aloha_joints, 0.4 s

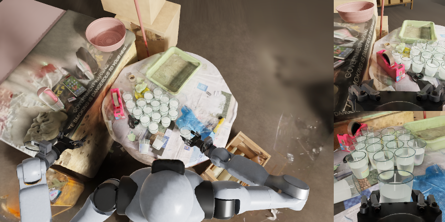R joints -38 17 -39 121 61 -5 7, 400 -110 88, 62 58 -53, 64 -76 -8, 63. L joints 133 -52 -112 -123 -52 35 49, 303 455 312, 76 -29 -58, -37 -93 -1, 90. Camera -41 9 1347, 43 0 -91, 4 -100 2
[2.323, -0.901, -1.956, -2.142, -0.907, 0.606, 0.856, 1.00, -0.655, 0.304, -0.686, 2.119, 1.059, -0.084, 0.120, 0.70]

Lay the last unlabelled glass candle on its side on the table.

[2.323, -0.901, -1.956, -2.142, -0.907, 0.606, 0.856, 1.00, -0.488, 0.350, -0.591, 2.264, 1.413, -0.573, 0.285, 0.55]
